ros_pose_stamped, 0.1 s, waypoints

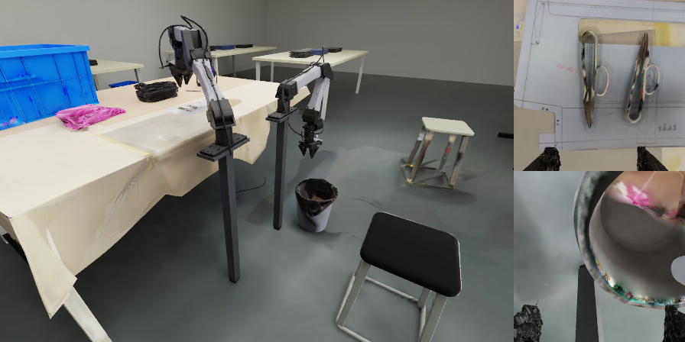R -70 -454 453, -7 3 -100, -95 30 7, 60. L 480 -36 888, 29 -16 -94, -11 -98 13, 40. Camera -564 879 1143, 47 -73 -50, -84 -54 0
right_pose: {position: {x: -0.0700, y: -0.4541, z: 0.4528}, orientation: {x: 0.593, y: -0.805, z: -0.031, w: 0.018}}
right_gripper: {position: 0.0603}
left_pose: {position: {x: 0.4802, y: -0.0356, z: 0.8875}, orientation: {x: 0.985, y: -0.045, z: 0.151, w: 0.075}}
left_gripper: {position: 0.0401}

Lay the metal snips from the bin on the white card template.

finished: true
